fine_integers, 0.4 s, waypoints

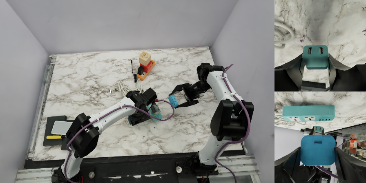R 316 -226 133, -9 58 -81, -93 -34 -15, 65. L 255 -1 49, 3 -4 -100, -94 -33 -2, 41. Camera -3 -21 889, 45 -1 -89, -6 -100 -1
31626,-22575,13300,-21772,14449,5700,6489,25458,-78,4865,25463,-18088,789,4120

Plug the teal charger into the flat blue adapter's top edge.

31973,-16882,14012,-21764,14441,5685,2332,24470,-4200,7879,24835,-16551,5761,0
